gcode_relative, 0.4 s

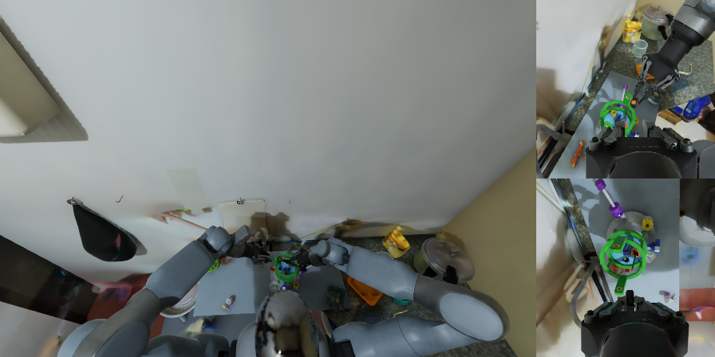R 341 -77 358, 25 46 -85, -96 23 -16, 14. L 332 18 441, 10 -61 -78, -94 -31 12, 29. Camera -41 38 1313, 70 -3 -72, -5 -100 -1

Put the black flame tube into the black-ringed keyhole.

T1 G91 G1 X1.0 Y17.7 Z11.3 A-3.8 B-2.2 C6.4 S0.0
T2 G91 G1 X0.0 Y0.0 Z0.0 A0.0 B0.0 C0.0 S30.4
